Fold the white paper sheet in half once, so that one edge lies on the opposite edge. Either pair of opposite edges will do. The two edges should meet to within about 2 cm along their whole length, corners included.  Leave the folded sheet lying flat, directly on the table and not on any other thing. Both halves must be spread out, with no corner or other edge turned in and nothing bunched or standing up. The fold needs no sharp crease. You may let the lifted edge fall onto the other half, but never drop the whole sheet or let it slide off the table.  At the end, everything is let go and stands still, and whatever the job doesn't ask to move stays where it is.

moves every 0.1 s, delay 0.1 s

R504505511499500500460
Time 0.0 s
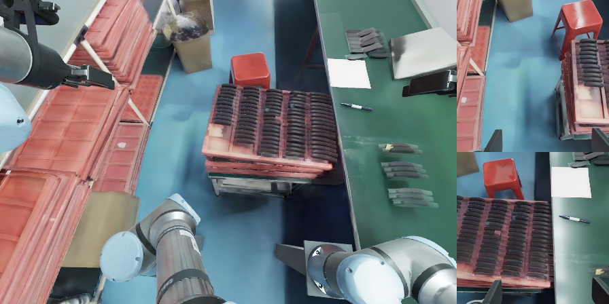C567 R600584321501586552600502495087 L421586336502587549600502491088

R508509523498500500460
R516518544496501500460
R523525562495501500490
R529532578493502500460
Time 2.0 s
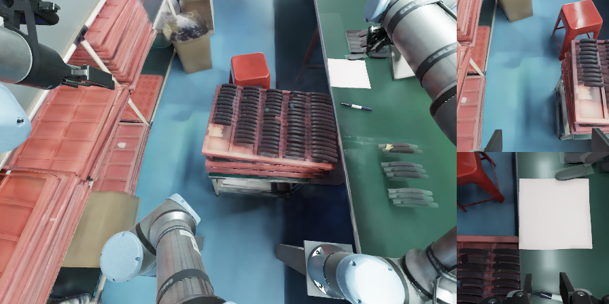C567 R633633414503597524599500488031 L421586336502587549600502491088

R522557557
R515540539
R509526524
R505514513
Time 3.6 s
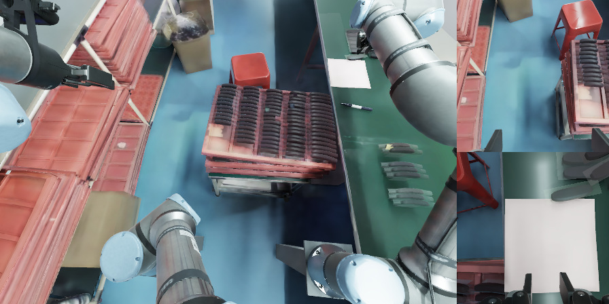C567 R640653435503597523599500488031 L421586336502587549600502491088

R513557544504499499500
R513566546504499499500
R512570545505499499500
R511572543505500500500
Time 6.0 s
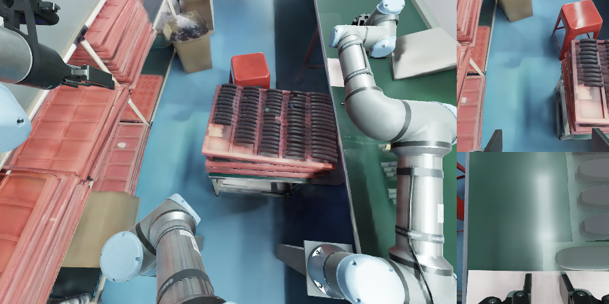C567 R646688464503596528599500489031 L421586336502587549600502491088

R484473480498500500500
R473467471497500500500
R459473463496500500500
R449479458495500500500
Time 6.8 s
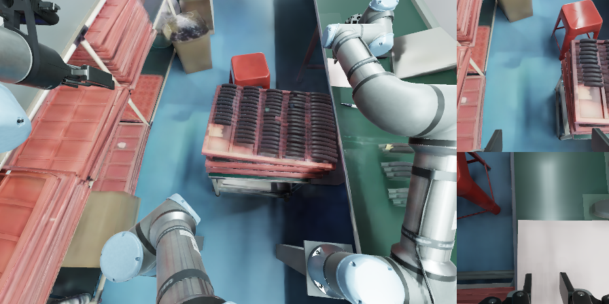C567 R631681450503597522599500489031 L421586336502587549600502491088

R480519486
R488518492
R494512496
R497507499
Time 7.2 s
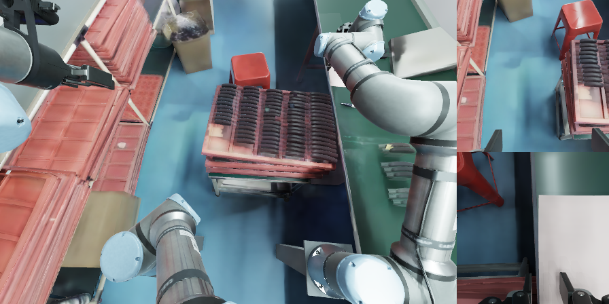C567 R625686446502598520599500489031 L421586336502587549600502491088

R499503500
hold
hold
hold
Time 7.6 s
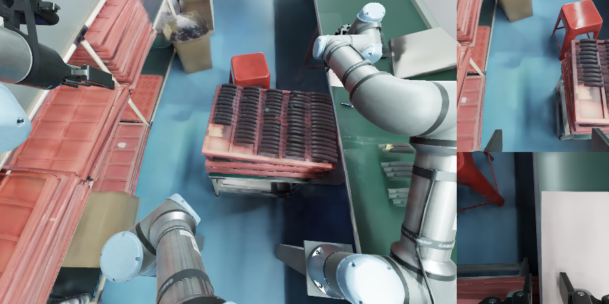C567 R624688445502598520599500489031 L421586336502587549600502491088

hold
R500500500500500500469
R500500500500500500469
R500500500500500500469
hold
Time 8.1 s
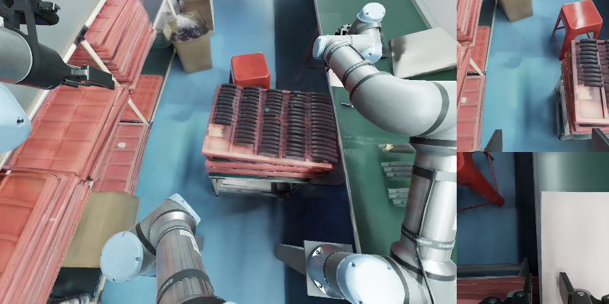C567 R624688445502598520599500489030 L421586336502587549600502491088

R500500500500500500484
R500500500500500500492
R500500500500500500492
R500500500500500500492
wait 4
R499499490
R498499481501500502492
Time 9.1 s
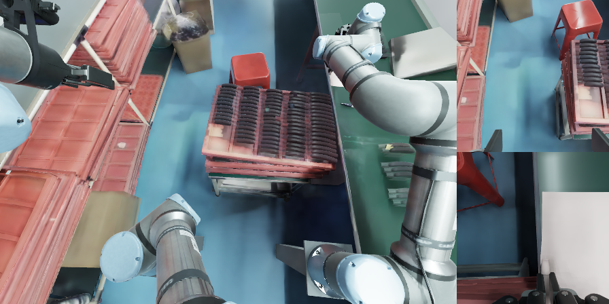C567 R624688445502598520599500489008 L421586336502587549600502491088

R498489476501500504492
R499478475501500505492
R504468480501500508492
R509460486501500510492
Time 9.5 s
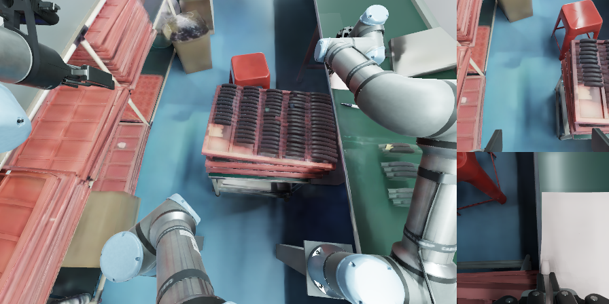C567 R624686440500598521599503489008 L421586336502587549600502491088

R514458491502500511492
R518458494502500512492
R515467497502500509492
R511477498501500507492
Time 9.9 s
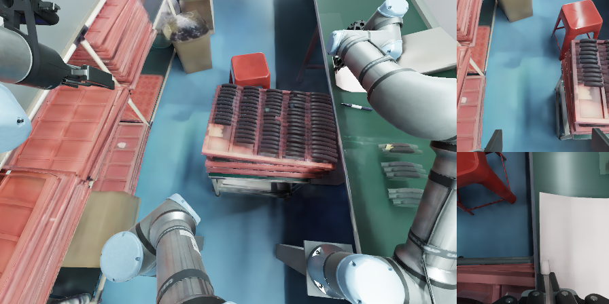C567 R626677438491597522599511489008 L421586336502587549600502491088

R507485499501500504492
R504491500
R502494500
R501495500
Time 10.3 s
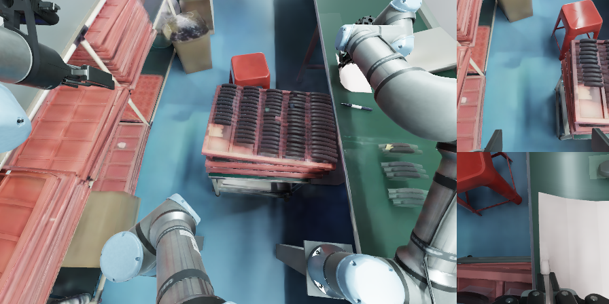C567 R628674437487597522598515489008 L421586336502587549600502491088

R501496500
R501497500
hold
hold
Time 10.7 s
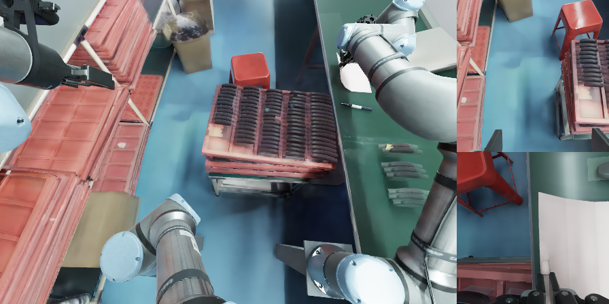C567 R629673437487597523598516489008 L421586336502587549600502491088

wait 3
R506495499500500503492
R513488498500500505492
R525481497501500509492
R535478496501500512492
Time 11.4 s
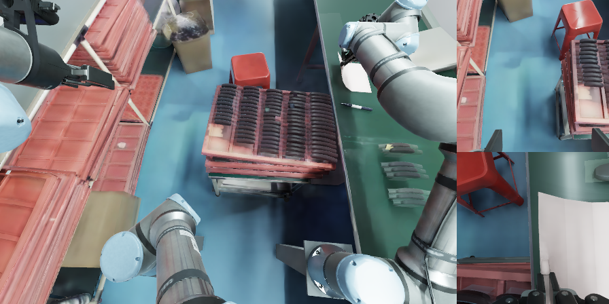C567 R630671437485596523598518489008 L421586336502587549600502491088

R544481495501500515492
R551484494501500516492
R554491493502500517492
R557498492502500517492
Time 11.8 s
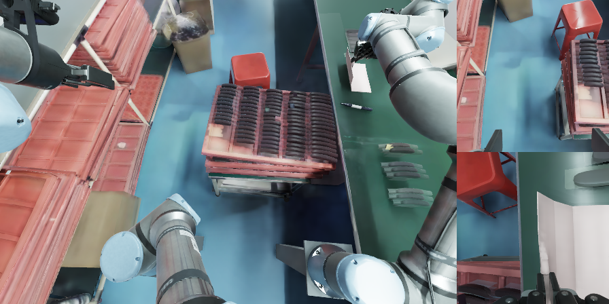C567 R640665436474594524595529489008 L421586336502587549600502491088

R556507492502500517492
R556515492502500517492
R553524493501500515492
R550531493501500512492
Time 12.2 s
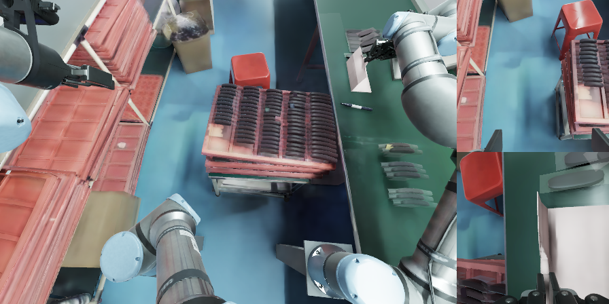C567 R653666435462589525590542490008 L421586336502587549600502491088

R545539494501500508492
R540545495500500505492
R532546496
R525546496
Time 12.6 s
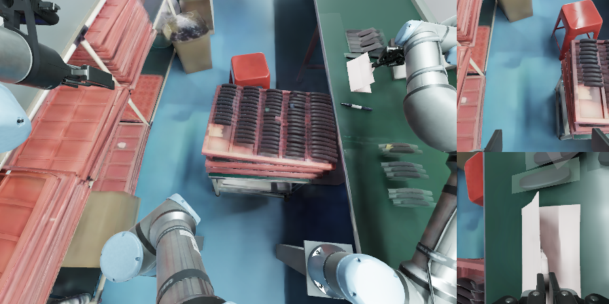C567 R664673434455585526587549490008 L421586336502587549600502491088

R516535497
R510525498
R505515499
R502509500
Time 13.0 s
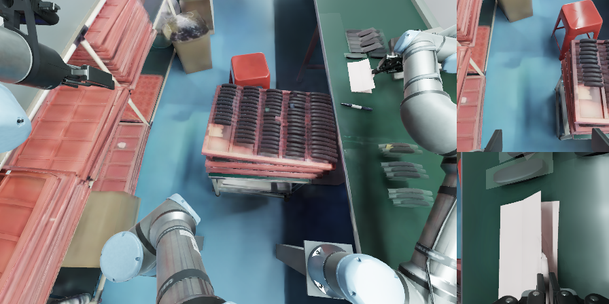C567 R669682433454585526586550490008 L421586336502587549600502491088

R501506500
R500504500
R500504500
R500502500
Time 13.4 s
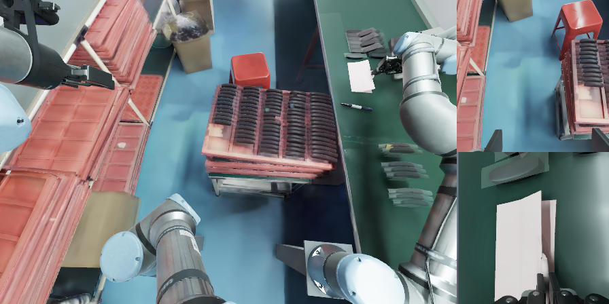C567 R670683433454585526586550490008 L421586336502587549600502491088

hold
hold
hold
hold
R500499499500500500523
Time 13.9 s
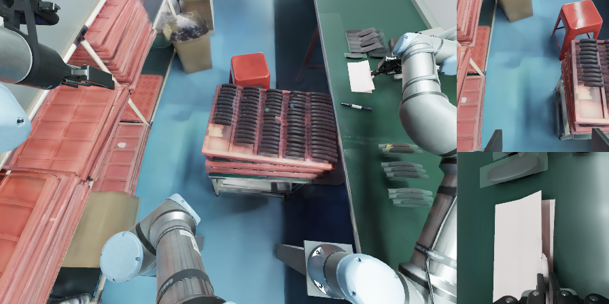C567 R670684433454585526586550490008 L421586336502587549600502491088

R501498499500500500523
R504491497500500500523
R507485496500500500523
R509473493500500500512
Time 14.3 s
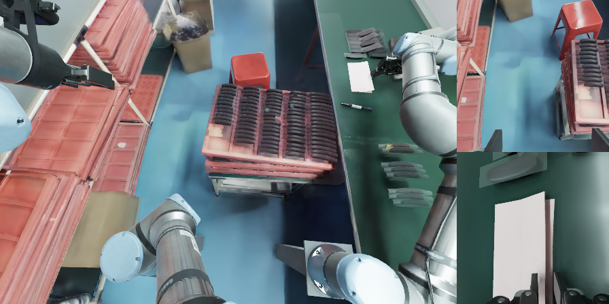C567 R670684433454585525586550490025 L421586336502587549600502491088

R511462492
R511451490
R511443489
R508442490
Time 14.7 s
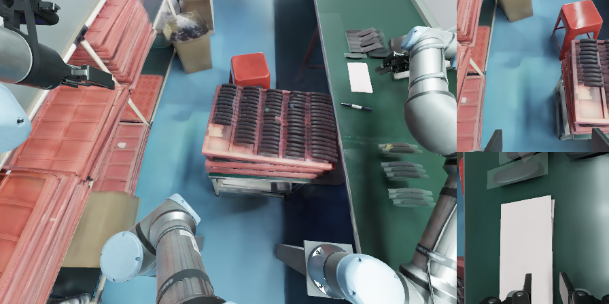C567 R672678431454585525586550490031 L421586336502587549600502491088

R506443491
R504450492
R502457494
R501469496
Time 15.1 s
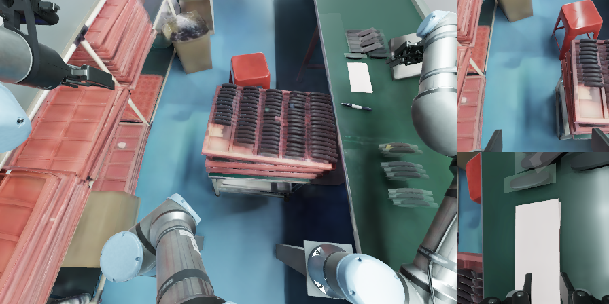C567 R674664429454585525586550490031 L421586336502587549600502491088

R500479497
R500487498
R500492499
R500495500
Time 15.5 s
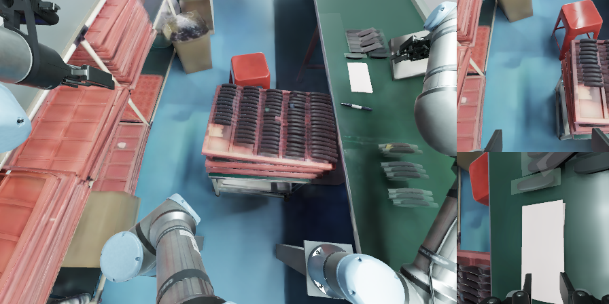C567 R674658428454585525586550490031 L421586336502587549600502491088

R500496500
R500496500
R500497500
hold
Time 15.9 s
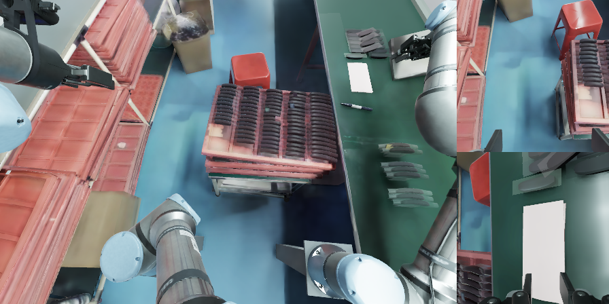C567 R674658428454585525586550490031 L421586336502587549600502491088

hold
hold
hold
hold
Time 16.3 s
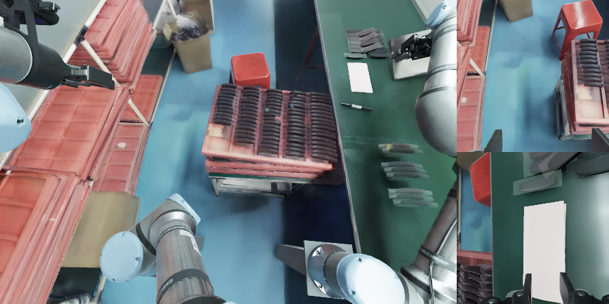C567 R674657428454585526586550490031 L421586336502587549600502491088

hold
hold
hold
hold
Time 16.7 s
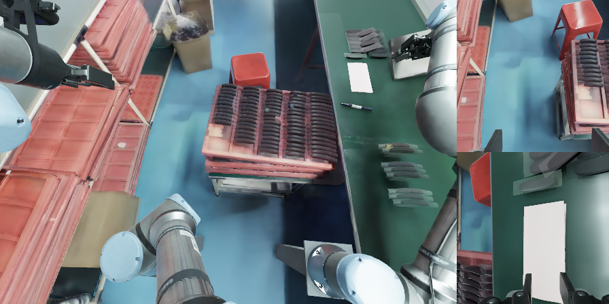C567 R674657428454585526586550490031 L421586336502587549600502491088

hold
hold
hold
hold
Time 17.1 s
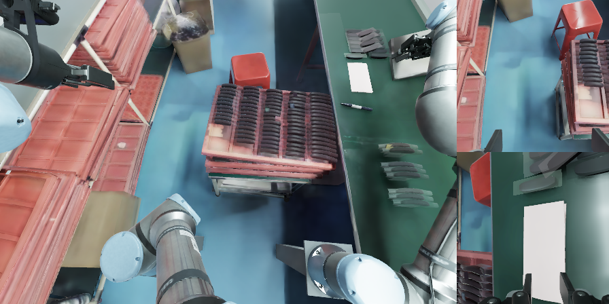C567 R674657428454585526586550490031 L421586336502587549600502491088

hold
hold
hold
hold
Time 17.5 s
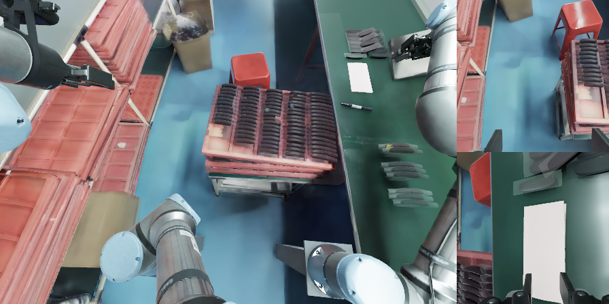C567 R674657428454585526586550490031 L421586336502587549600502491088

done
